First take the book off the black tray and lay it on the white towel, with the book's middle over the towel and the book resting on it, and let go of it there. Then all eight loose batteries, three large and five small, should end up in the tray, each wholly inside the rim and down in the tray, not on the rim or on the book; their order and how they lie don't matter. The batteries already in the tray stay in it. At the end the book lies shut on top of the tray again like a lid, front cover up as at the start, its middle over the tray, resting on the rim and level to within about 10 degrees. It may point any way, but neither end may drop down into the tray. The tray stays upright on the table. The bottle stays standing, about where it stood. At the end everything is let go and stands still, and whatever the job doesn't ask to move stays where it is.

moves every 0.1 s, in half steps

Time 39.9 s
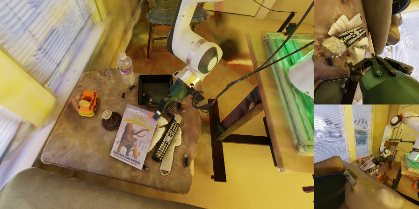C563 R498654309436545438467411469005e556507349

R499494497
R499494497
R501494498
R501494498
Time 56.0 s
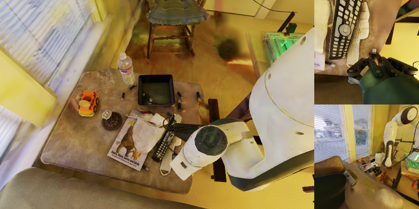C563 R531681271499600500600501494021e566514287

R505496503501500498474
R505498503501500498484
R504462502501500498486
R502424501501500498486
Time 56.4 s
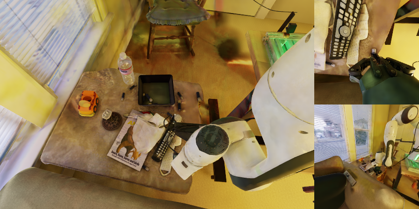C563 R531679272499600500600501494014e567511288

R500376504498500499486
R501340510
R489360558
R479392605500502496490
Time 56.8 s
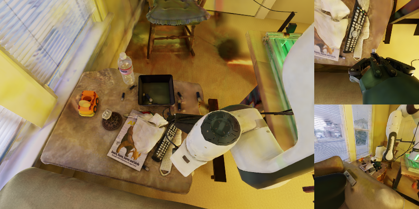C563 R528661274498600500600502493014e571497292

R467440646
R457476668
R450496673498498495490
R446502669
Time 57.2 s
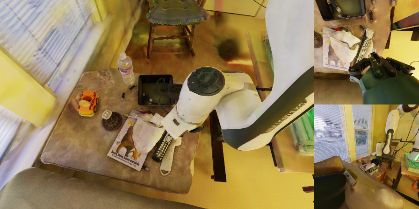C563 R523655299499600501599501490014e568490306

R441502661
R439502656496496498490
R437502652
R430502651e475516623
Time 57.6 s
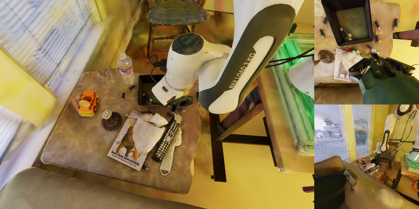C563 R516655324499600502599501489014e563490322

R427514649496496500490e474528622
R426528651
R440578609
R453628561496496500490
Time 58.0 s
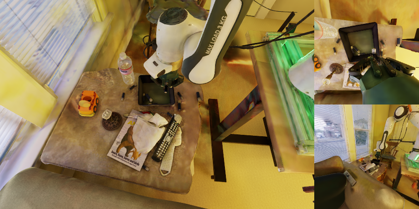C563 R509656347500600502599501488014e561493336

R466644516494496499490
R471644491496494500490
R469606485495494504490
R465570492495496504490
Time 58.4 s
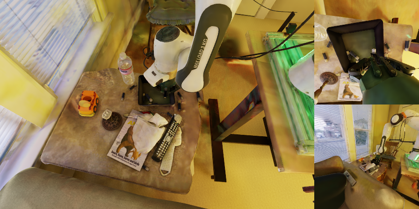C563 R510671347502600502599498488014e555506338

R466540495497496505490
R467524498497496505490
R472520496495496504490
R477520496495496504490
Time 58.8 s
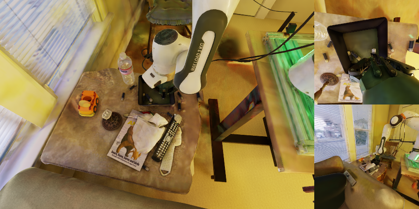C563 R507673347501600501599499489014e554509338

R481520497495496504490
R488518500
R495512502
R496506503
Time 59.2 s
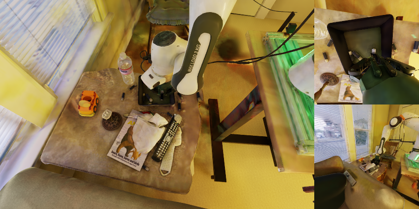C563 R506676347500600500600500490014e554511340

hold
R499496497
R502494496
R504496497
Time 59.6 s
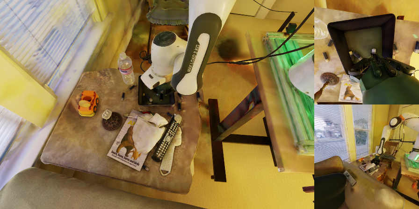C563 R505676347499600499600501490014e553512341

R503496499
R504496500
R504496500
R504496500
R504496500
R504496500
R504496500
R504496500
R504496502
R502496501
R502494501
R502494501
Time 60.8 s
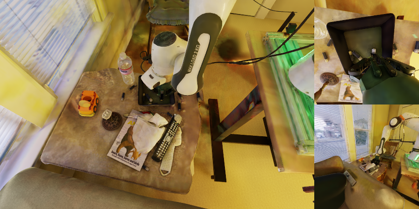C563 R505676347500600499600500490014e554511340

R499460502501500498514
R497426501503500499514
R454414500508502498514
R419414498514504496506
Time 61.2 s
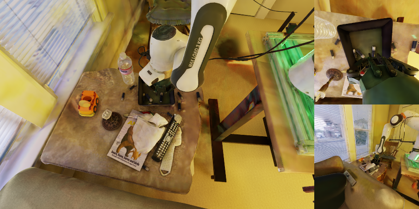C563 R502668347498600501600502491028e555506338

R380440493520506493518
R354470488523506492518
R335498489526506494515
R327518494526506494505
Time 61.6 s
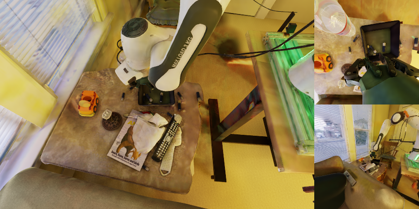C563 R483658345500599510599501489046e555506327

R323540503528506495500
R322554509531504494500
R360592521525504496500
R398626528520502497500e482720524
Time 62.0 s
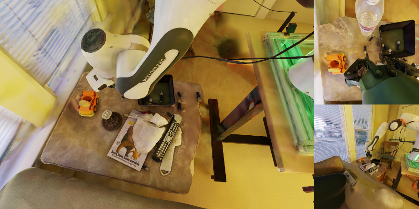C563 R462659345503598521599500487046e552522322

R441636529513502498500
R467630530507502499500
R480606523
R484584516
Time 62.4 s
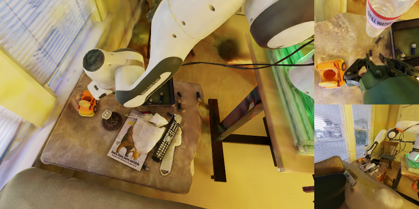C563 R458675349503597526599500488046e551541325

R487556507
R490538501
R495526497
R497522496
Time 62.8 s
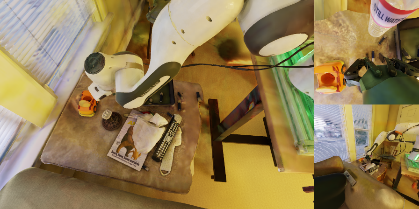C563 R457678350503597526599501488046e551547327

R502520496
R496518498
R490508497
R484498496
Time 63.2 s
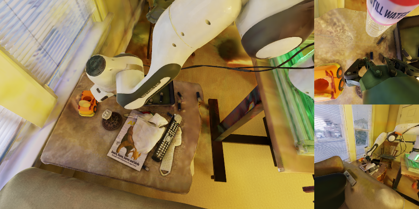C563 R458681350505597526599499486046e552549328

R500500500500500500500
hold
R503498499
hold
R496494500
R489490499501500503500
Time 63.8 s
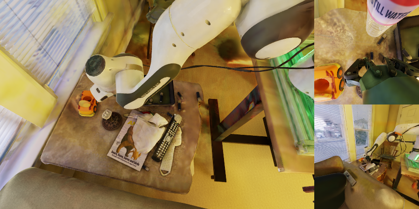C563 R458681351505597526599499486046e552550328

R489490499
R490490497
R490490497501500503460
R490492497501500503460
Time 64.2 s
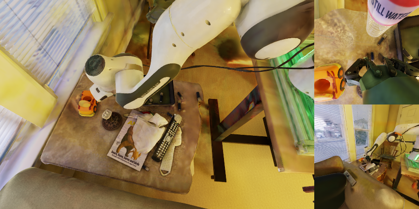C563 R458681351505597526599499485037e552550328

R493492496501500503460
R495494497501498503468
R496494498502498501478
R496496498502498501488
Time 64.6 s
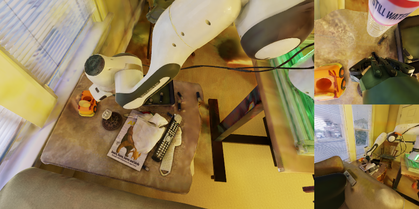C563 R457681351504597526599500485009e552550328

R495460488502498501490
R494424478502498501490
R523390474495500502490
R560366474490504501490
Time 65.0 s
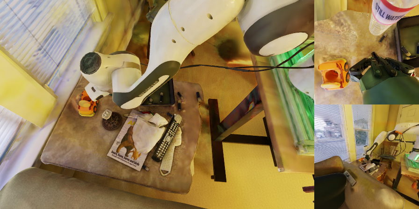C563 R454674348501597525599502486009e551544327

R622390490481508501490
R680424501474510497490
R757478514467512489490e527290554
R819530523462512481490e537318582
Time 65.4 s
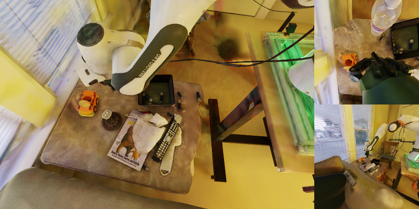C563 R454656347491598517598512482009e551521328

R828576523463510480490
R818598516465508481490
R753594500475504484490
R650568489483500493490
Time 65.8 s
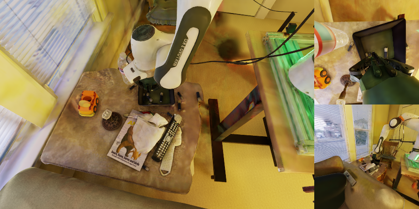C563 R492673352500600503597500477009e553513340

R560522487491498500490
R513498489
R501488494
R501488498
